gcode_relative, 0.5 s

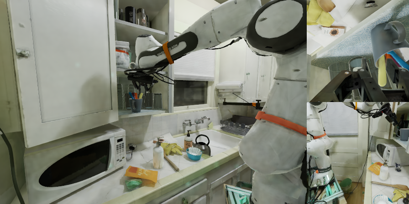R 582 -241 504, 31 -52 -80, 94 27 20, 37. Camera 207 454 516, 39 -91 -9, -92 -39 -1

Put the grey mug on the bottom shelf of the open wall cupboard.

G91 G1 X-0.3 Y-0.1 Z-0.1 A0.1 B-0.2 C-0.1 S37.8
